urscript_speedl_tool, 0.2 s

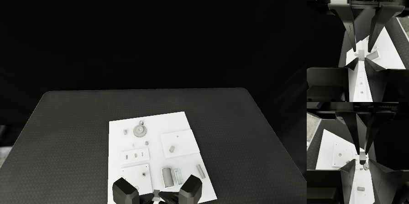R 39 434 20, -75 45 49, -4 -77 64, 25. L 4 434 21, 68 45 58, 5 76 -64, 10. Camera 602, 2 79 62, 100 -3 0

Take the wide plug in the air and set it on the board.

speedl(in_tool([0.000, -0.003, 0.005, 0.00, 0.00, 0.00]), a=5) # right
rq_move(179) # right
speedl(in_tool([0.000, 0.000, 0.000, 0.00, 0.00, 0.00]), a=5) # left
rq_move(234) # left
